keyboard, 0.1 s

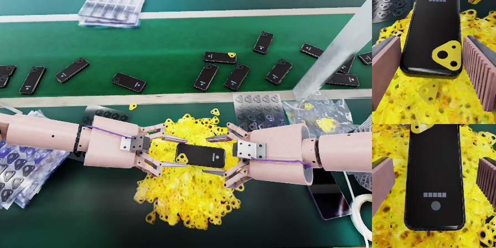R 48 400 119, -67 72 20, 12 -16 98, 62. L -15 409 128, 85 52 3, -5 14 -99, 47. Camera 497, -1 90 44, 100 1 0

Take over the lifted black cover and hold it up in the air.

R> w1 L> x12
